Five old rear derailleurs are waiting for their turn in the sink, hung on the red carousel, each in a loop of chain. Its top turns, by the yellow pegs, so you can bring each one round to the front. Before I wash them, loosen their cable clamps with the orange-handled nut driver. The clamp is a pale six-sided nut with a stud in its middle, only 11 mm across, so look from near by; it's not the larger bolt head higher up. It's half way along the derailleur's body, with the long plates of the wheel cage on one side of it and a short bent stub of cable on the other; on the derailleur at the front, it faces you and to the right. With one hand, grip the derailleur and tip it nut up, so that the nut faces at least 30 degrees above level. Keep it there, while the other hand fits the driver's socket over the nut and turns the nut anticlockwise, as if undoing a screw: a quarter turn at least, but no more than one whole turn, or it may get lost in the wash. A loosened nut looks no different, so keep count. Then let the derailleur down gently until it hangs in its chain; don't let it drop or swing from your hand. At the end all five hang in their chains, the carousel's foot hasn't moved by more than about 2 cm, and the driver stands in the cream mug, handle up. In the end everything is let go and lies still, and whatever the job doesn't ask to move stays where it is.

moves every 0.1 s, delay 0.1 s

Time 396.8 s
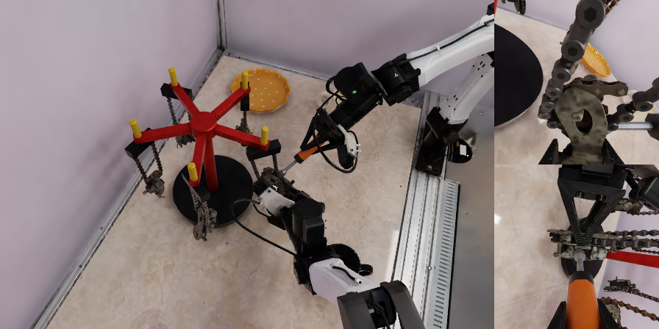C557 R537679375427558464440420493024 L519694359476531592566436539035

R504501495498497498490 L500499501
R504501495497497498490 L501499501
R504501495497498498490 L500499501
R504501495498498498490
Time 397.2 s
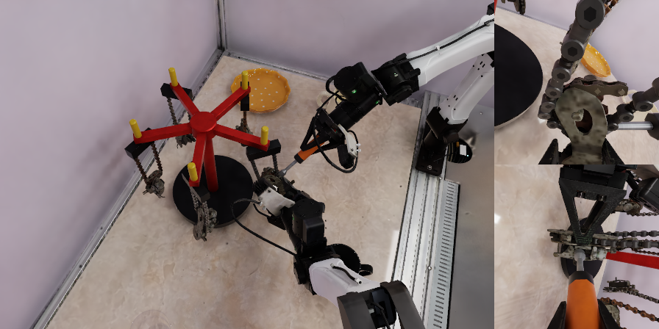C557 R537679376427558463440420493024 L519694359476531592567436539035

R504501495
R504501495
R508496498
R513492501
R523484506
R530476511
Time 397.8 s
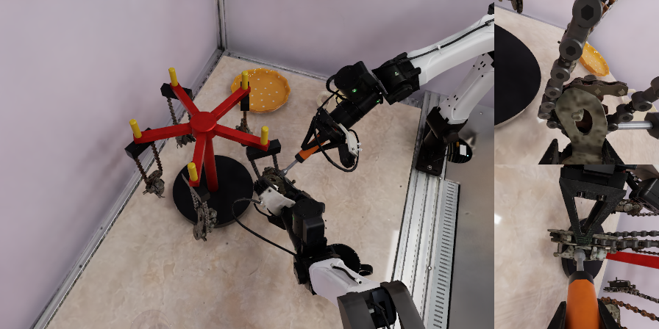C557 R538679376428559463439421493024 L520693359478530593567436537035

R536469515 L491502498498497506490
R536466517 L481505494494495511490
R528474524502503502490 L479507493493495513490
R520482530505506501490 L478508491490495517490
